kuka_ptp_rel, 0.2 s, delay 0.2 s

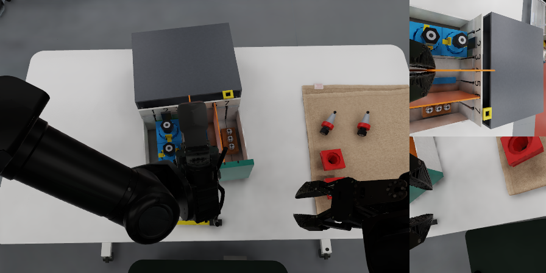R joints 11 -48 3 -143 -165 -56 -78, 310 -201 132, 13 49 -86, -97 25 0, 37. L joints -108 16 -133 -126 145 -42 70, 447 25 161, 61 8 -79, 13 -99 0, 3. Camera 174 -3 850, 39 1 -92, 0 -100 -1

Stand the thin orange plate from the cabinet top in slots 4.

R: GRIP(36.0)
L: PTP_REL {A1 2.33, A2 0.15, A3 0.04, A4 1.54, A5 -1.90, A6 0.23, A7 0.28}
L: GRIP(0.0)
